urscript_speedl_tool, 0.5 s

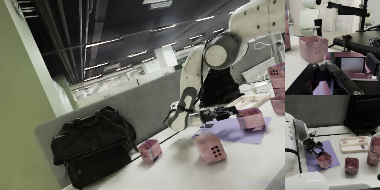R 393 291 708, 91 -2 -42, -42 -2 -91, 53. Camera 399, -3 7 100, 93 36 0

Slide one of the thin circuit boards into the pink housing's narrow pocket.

speedl(in_tool([-0.009, 0.001, 0.002, 0.00, 0.00, 0.00]), a=5)
rq_move(213)
